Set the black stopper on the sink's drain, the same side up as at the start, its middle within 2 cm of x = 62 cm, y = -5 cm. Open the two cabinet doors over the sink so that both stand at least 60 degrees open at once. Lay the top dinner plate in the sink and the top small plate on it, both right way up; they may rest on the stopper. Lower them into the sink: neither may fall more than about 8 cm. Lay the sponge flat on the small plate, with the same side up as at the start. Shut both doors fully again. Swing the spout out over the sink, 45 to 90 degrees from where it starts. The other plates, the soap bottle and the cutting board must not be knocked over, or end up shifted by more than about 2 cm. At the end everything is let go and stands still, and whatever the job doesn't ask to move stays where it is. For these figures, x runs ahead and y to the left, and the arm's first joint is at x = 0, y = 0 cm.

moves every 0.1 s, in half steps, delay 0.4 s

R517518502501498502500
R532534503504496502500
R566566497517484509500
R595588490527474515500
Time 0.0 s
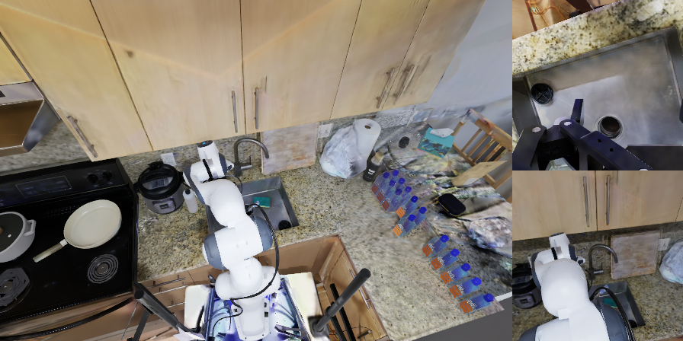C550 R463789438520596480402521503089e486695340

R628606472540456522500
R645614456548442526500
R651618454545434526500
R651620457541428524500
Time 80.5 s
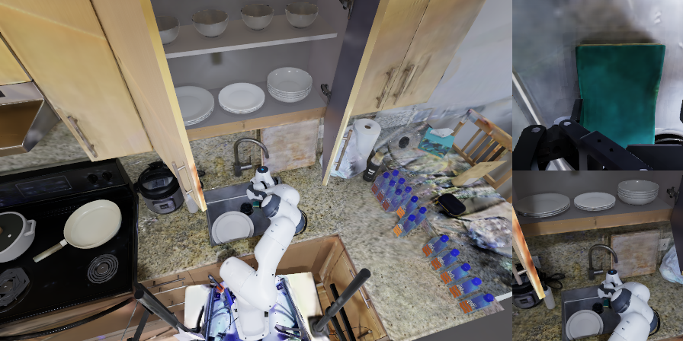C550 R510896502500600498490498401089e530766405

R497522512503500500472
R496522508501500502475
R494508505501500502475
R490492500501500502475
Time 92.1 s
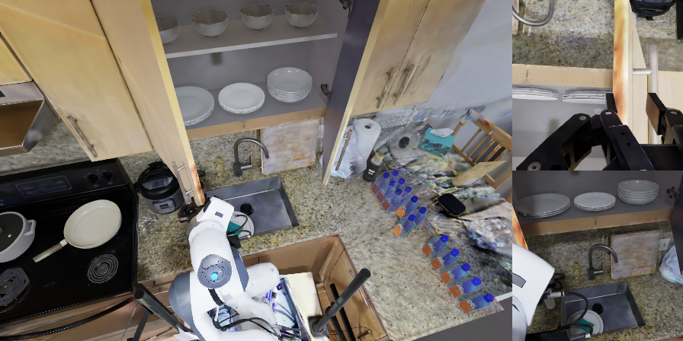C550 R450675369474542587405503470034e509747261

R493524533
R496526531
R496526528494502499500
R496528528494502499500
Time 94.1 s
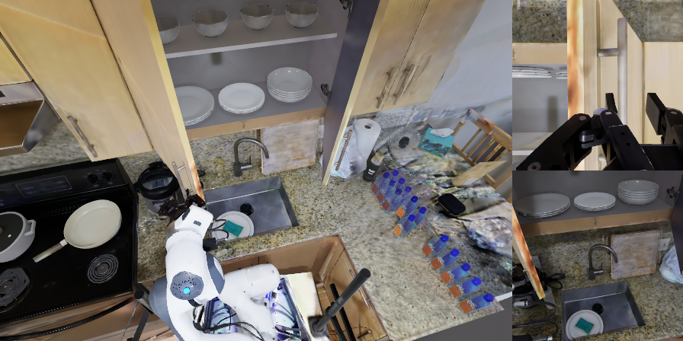C550 R440676373476533591403500475034e503750258

R497506515
R492512529
R489518544500500500493
R484522555500500500493
R487524553500500500490e509482508
R490522546e512486509
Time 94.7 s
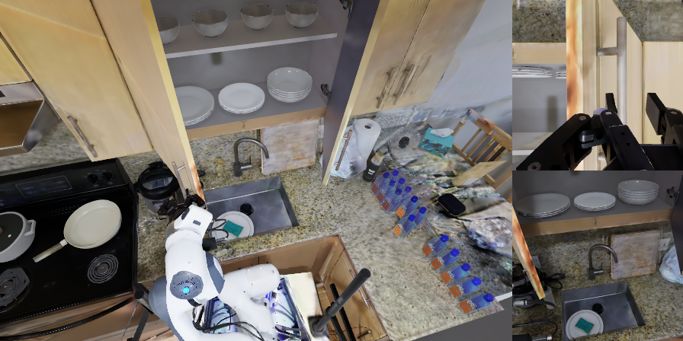C550 R440676374476534591403500474034e503749259

R495516529503500500474
R498510514503500500478
R501508504503500500479
R500506500503500500488
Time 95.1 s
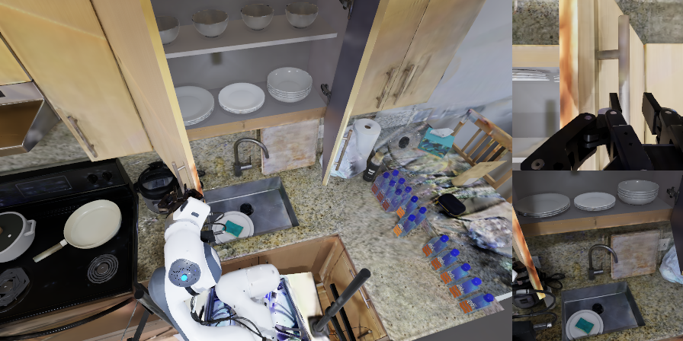C550 R438678382476535591403500474023e502747259

R523506513503500500489
R544506527503500500488
R577506557e544494511
R605506581503502498490e549488515
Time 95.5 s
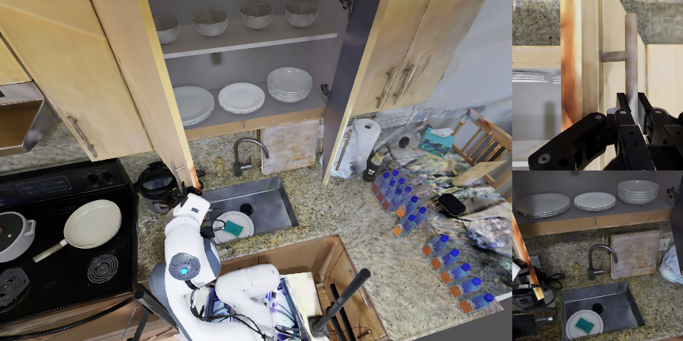C550 R437679383476535591403500474012e503745260

R619508605
R619508618503502498490
R609508628
R598508631502502496490
R586508638
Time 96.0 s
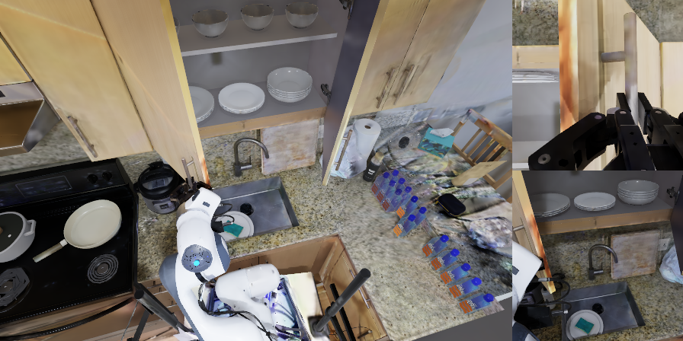C550 R449678392478535591403499477012e505743261

R577508643502504496490
R565508647502504496514
R556508649501504494506
R544510645499504496511
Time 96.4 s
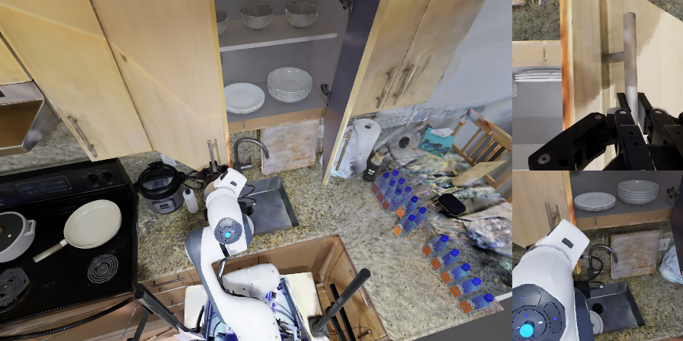C550 R466678411479534592402498478012e508736266

R533506644500502493500
R520500634500502493510
R511498625501500492505
R503496612502500493513
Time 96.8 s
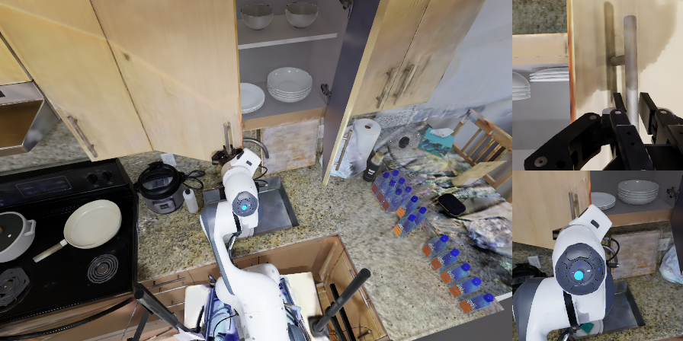C550 R476680432481534592402497481019e508724275

R498494602502498493508
R491494587502498493514
R487494575502496493506
R485494562504496495511
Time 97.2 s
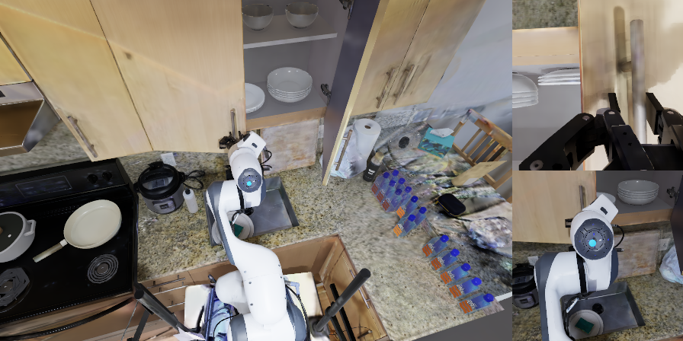C550 R480681451484535592401497484030e506712286

R483494553504496495505
R483494543504496495509
R482494536502494496505
R482494529502494496507
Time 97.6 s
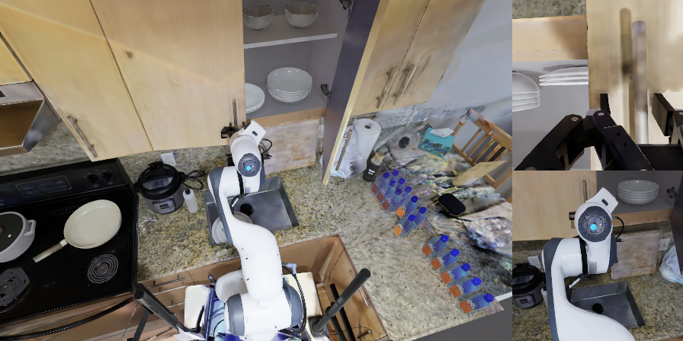C550 R481681463486535593401498486044e504706296

R481494522502494496500
R481494517504494495500
R481496515504494495500
R481496512504494495500
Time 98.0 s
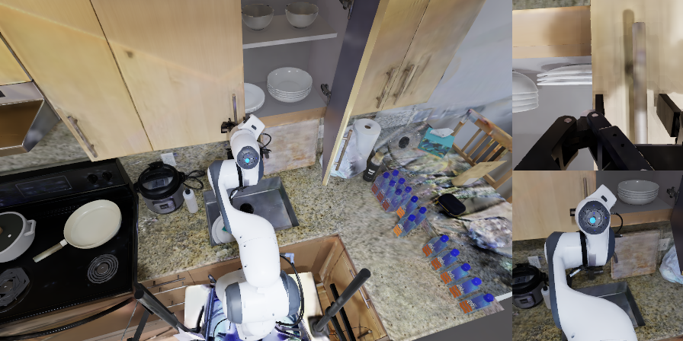C550 R480681469486535593401498486053e503703302

R481496512502494496500
R481496512502494496500
R481496512503494498500
R483496513503494498500
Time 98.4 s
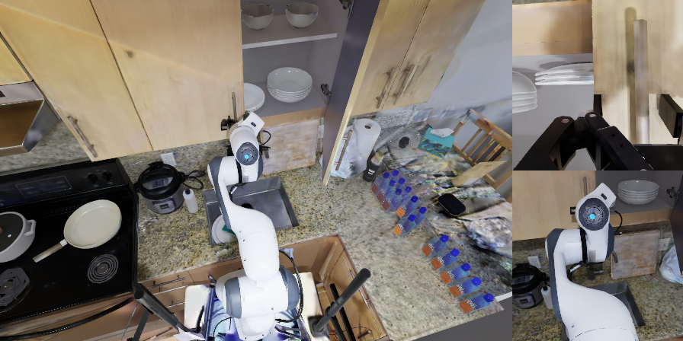C550 R480681472487535593401498486057e502701305

R481496515503494498500
R482496509502494496500
R481496505502494496500
R480496503503494498500
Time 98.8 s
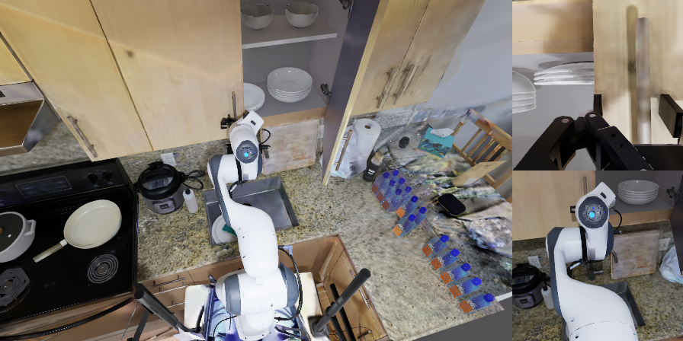C550 R480681474487535593401498487057e502701306

R480496503503494498500
R480496503503494498500
R480496503503494498500
R480496503503494498500
R480496503503494498500
R484488482503494498500
R487480460503494498500
R496468422502496496500
R502462385500498497500
R519460344496510498500
R535462316492520499500
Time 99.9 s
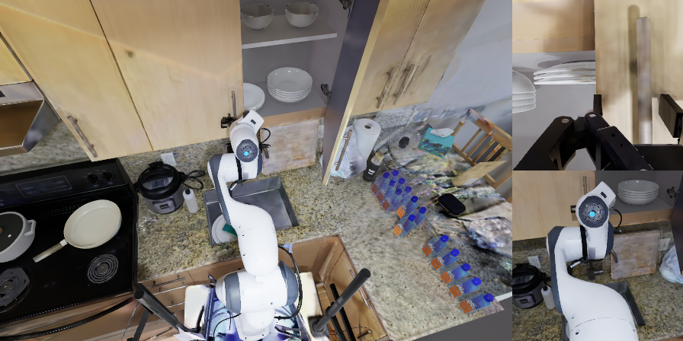C550 R480680475487534593401498487057e502701305

R553470303487532500500
R562478298483538501500
R574482304479542499500
R583480313475544497500
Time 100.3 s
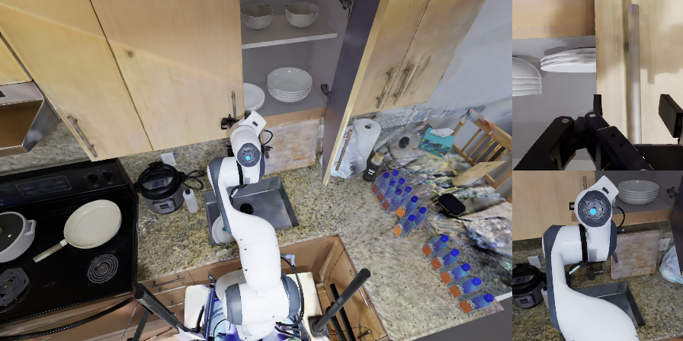C550 R483672459489535593401497490057e501706296

R594476324468542494500
R603472332463538491500
R618470349451530485493
R630468360440522481493
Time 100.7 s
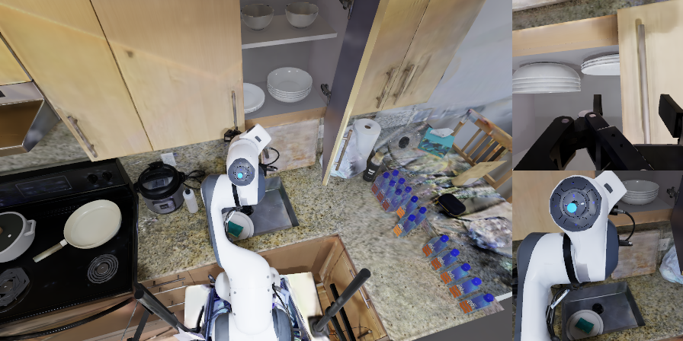C550 R494666430507544590400497509057e494715282

R646466388426508473490
R659464415416496469500
R670468452410480468491
R675470479408468470500
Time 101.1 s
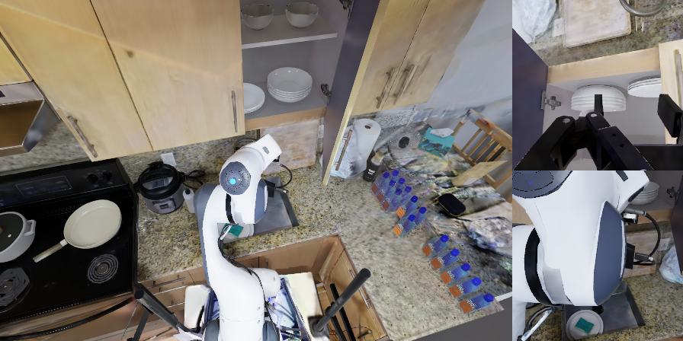C550 R509663404524561575404506526049e489715281

R678474505427456478491
R676470516447448487495
R654470513488450504494
R627482511516454518500
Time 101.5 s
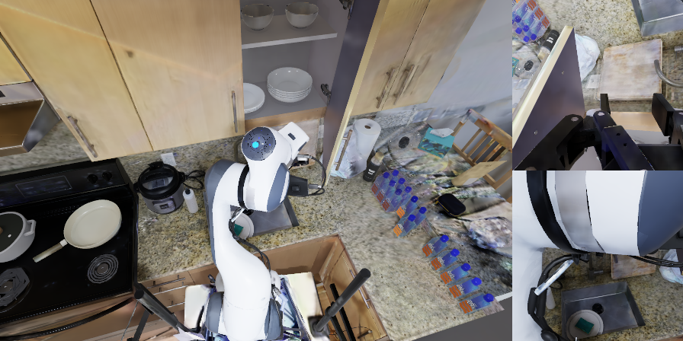C550 R534664391532584544405530511040e492704299

R595500512544460531500
R585516518562464541500
R575530525572468548500
R564548531578468556500
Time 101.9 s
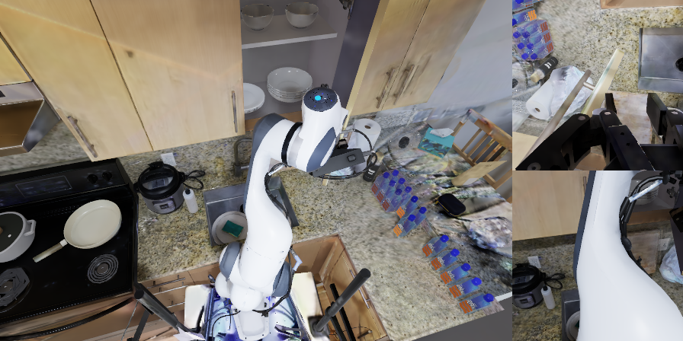C550 R560665396522591535406529483033e501697319

R545558536574470557500
R529562541569472553500
R510558545553476543500
R498552550540480532500
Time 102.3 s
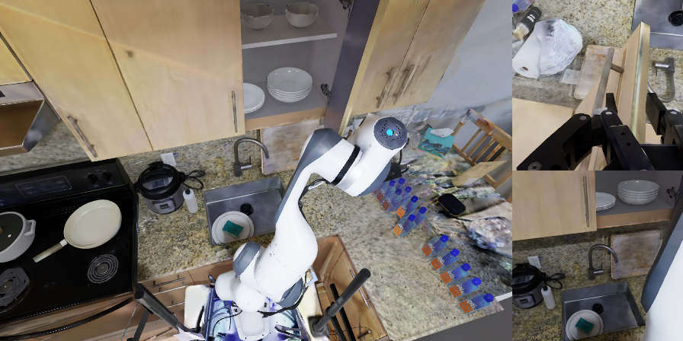C550 R575665399501577564404518480033e509700313

R486538541525484519500
R484526532514486512500
R484518522508490507500
R488514517505492504500
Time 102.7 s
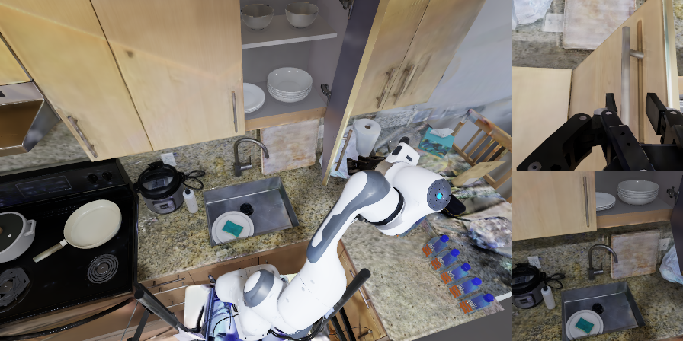C550 R582671403481553583403503475033e515708298

R489514516504492502500
R489514516504492502500
R490512513504492502500
R493508508503494500500
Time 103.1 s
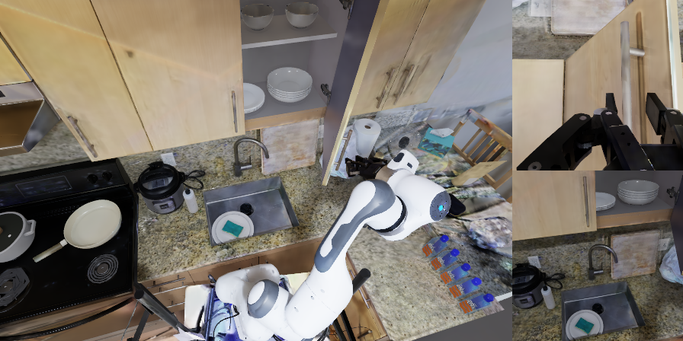C550 R581673405477548584404500473033e517711294

R498506501
R503502498
R505502496
R504500499
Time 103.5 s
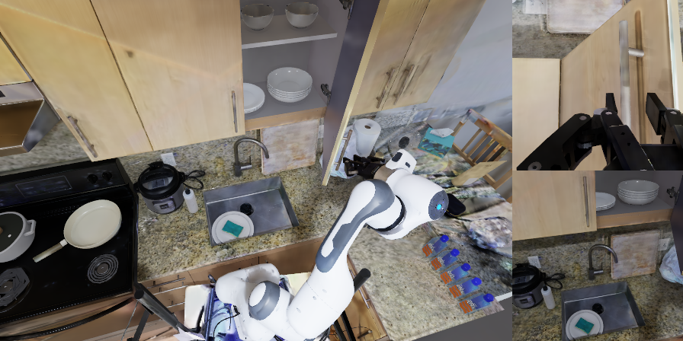C550 R580674407473547584405500470033e518712293

R504502502
R504502502
R504502502
R504502502
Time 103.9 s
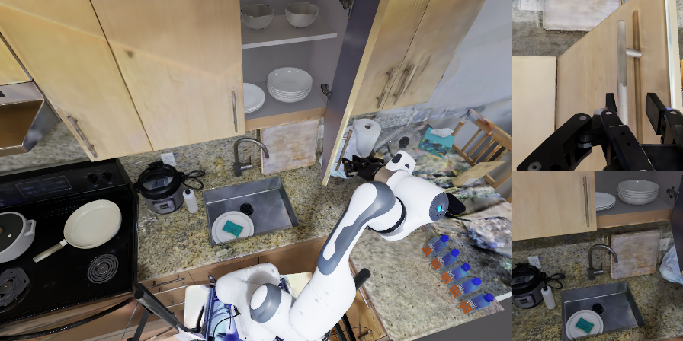C550 R579674406472546584405500469033e519713292

R506502501
R504502502
hold
hold
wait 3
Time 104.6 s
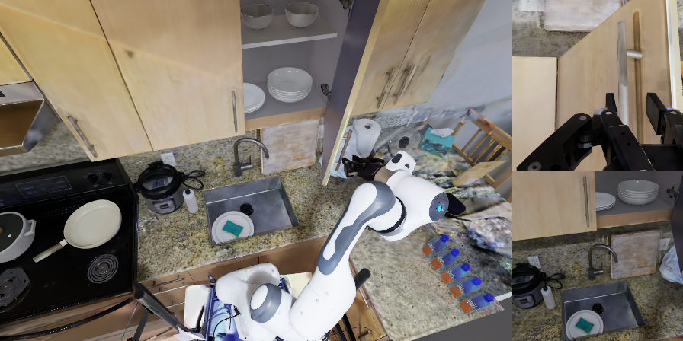C550 R580674406473546584405500469033e519713292

R503496498
R502496496
R500498497
hold
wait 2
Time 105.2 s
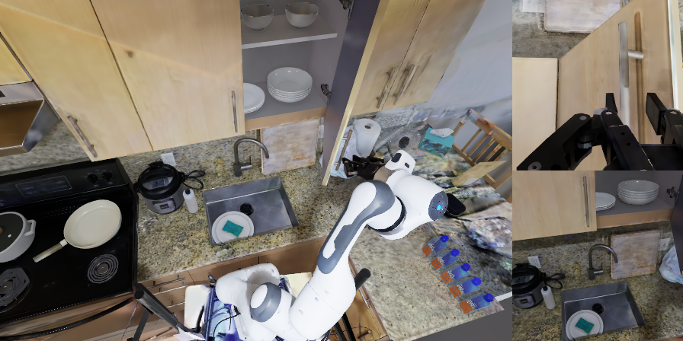C550 R580674407473547584405500470033e519712293

R495508514
R491516527
R486524541500500500494
R483530551501500502494
R481528547501500502490
R479524541503498500495
R482516526503498500474
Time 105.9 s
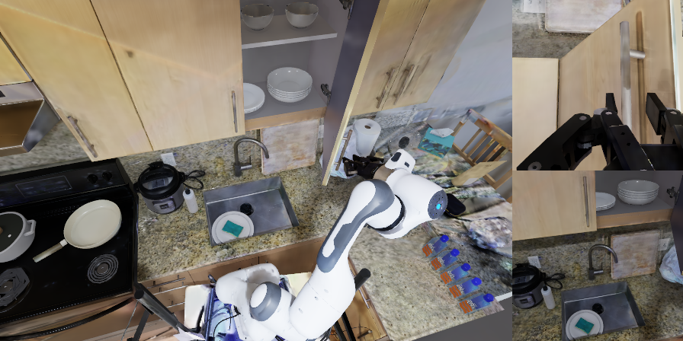C550 R580675409474547584405500470032e519712293

R500500500500500500500
R500500500500500500504
R500500503500500500511
R495502509500500500518
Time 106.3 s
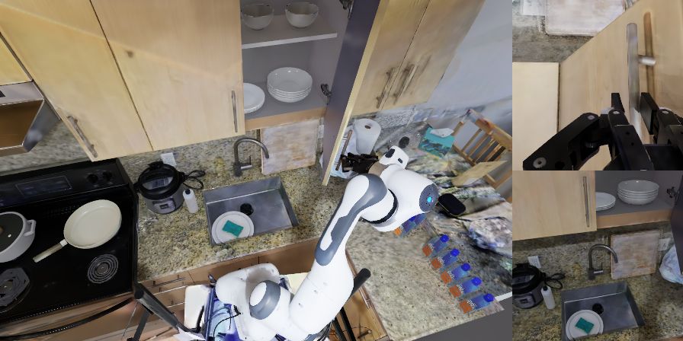C550 R579678413474548584404500470020e519711294

R493502508500500500509
R495500506
R495498504
R497498502
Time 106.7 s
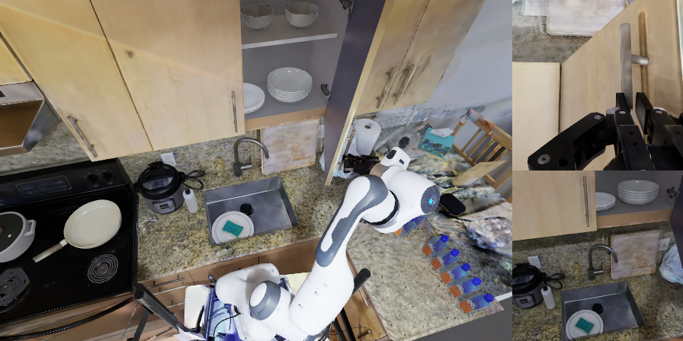C550 R580678413474548584404500471022e519711294

R496498501
R496500501
R496500501
R496500501
R497502500
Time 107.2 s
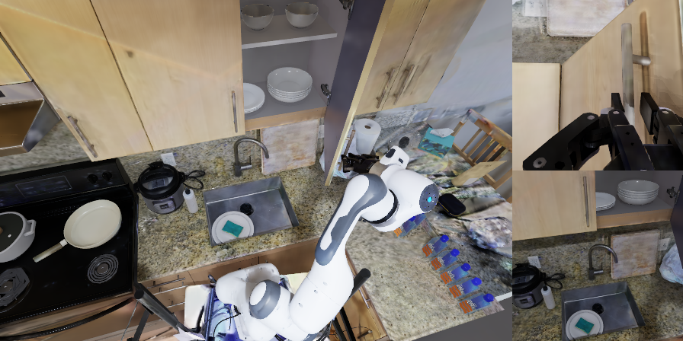C550 R580678413475549584404500471022e519711294

hold
hold
R498500497
R498500497
hold
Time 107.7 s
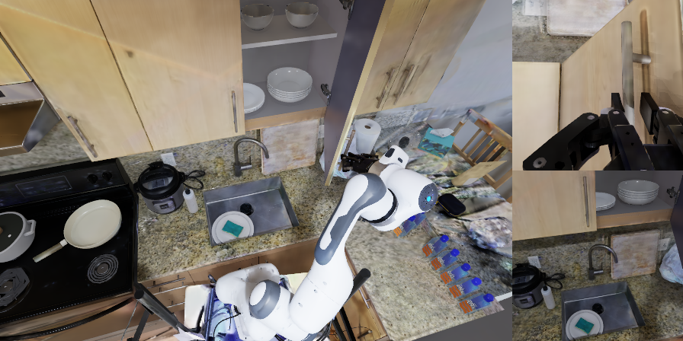C550 R579678414475548584404500471022e519711294

hold
hold
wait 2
R504502505500498503506
R506502508501494502506
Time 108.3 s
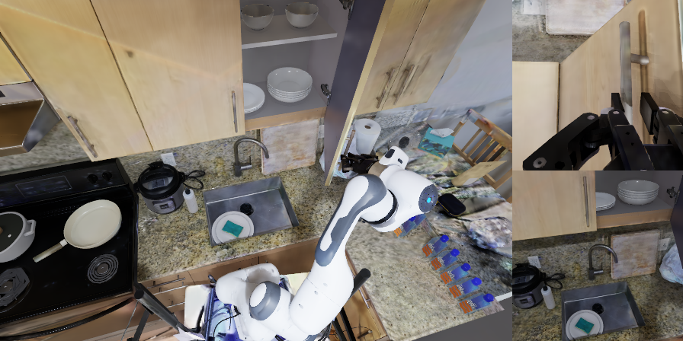C550 R579678413474548584404500470022e519712294

R506506511
R504506512
R505504509
R503502508
R505502506
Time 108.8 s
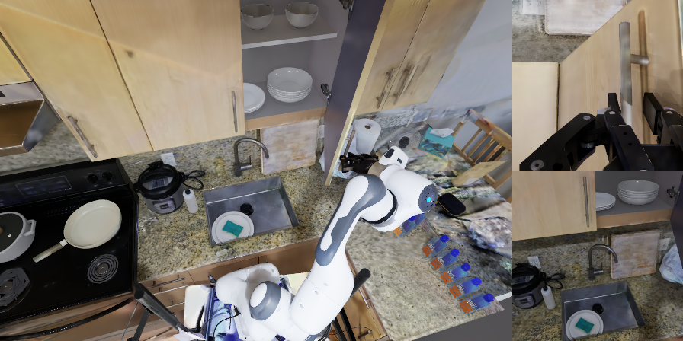C550 R579679414473548584405500470028e519712294

R505502504
R505502504502500499494
R507502502502500499494
R506502501502498499474
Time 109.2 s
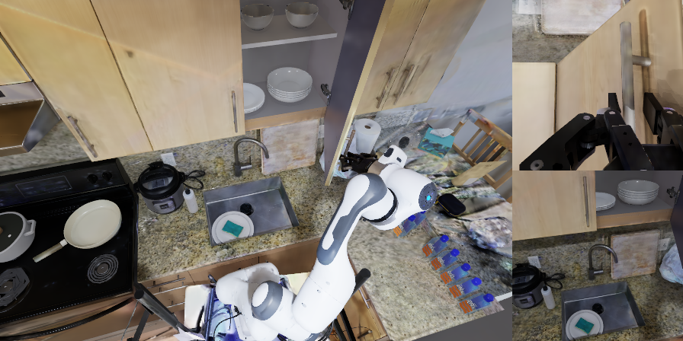C550 R579679415472548583405499469028e520712294

R504502499500498500478
R503502500500498500481
R503500500500498500489
R503500500500498500489
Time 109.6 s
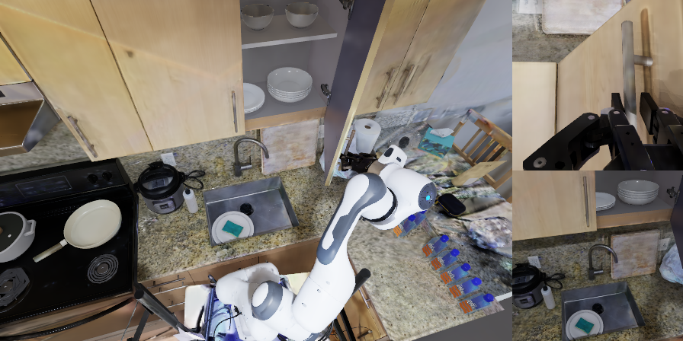C550 R579679416472547584405499469020e520712294

R503500500500498500489
hold
hold
hold
hold
